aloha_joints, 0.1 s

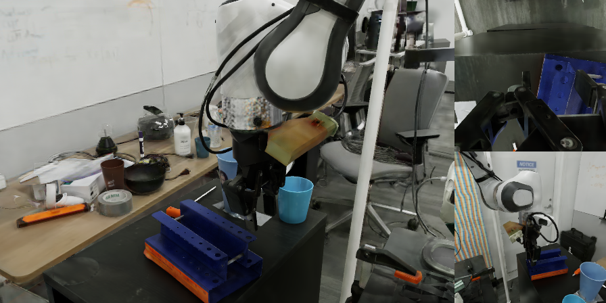R joints -12 -1 16 -157 -10 152 19, 373 23 118, -7 -9 -99, 10 99 -9, 52. Camera 81 565 475, 51 -78 -36, -83 -55 0
[-0.202, -0.025, 0.285, -2.744, -0.177, 2.651, 0.335, 0.59]

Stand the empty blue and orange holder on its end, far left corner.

[-0.207, 0.035, 0.279, -2.717, -0.090, 2.794, 0.398, 0.59]
